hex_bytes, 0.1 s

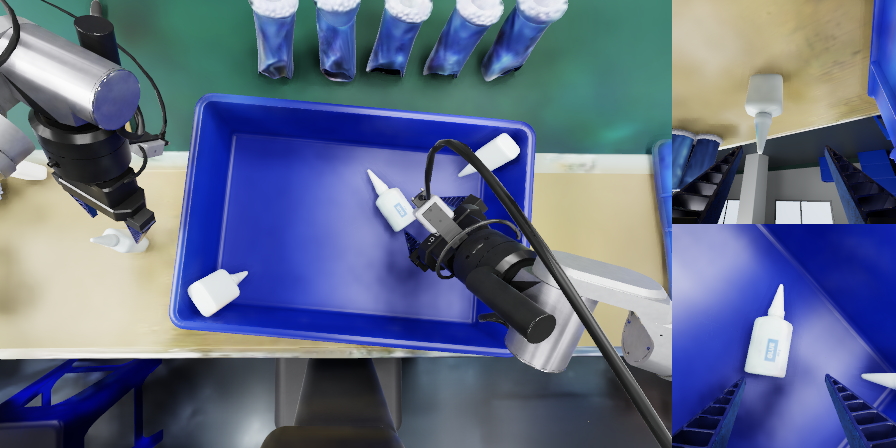R 168 615 54, -32 83 46, 69 -13 72, 82. L -359 558 34, -28 84 -47, 86 0 -50, 85. Camera 700, 1 100 7, 100 -1 0

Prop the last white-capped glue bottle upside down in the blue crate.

7E97B780D80C84389E3358127A18377FA8057ED2CF
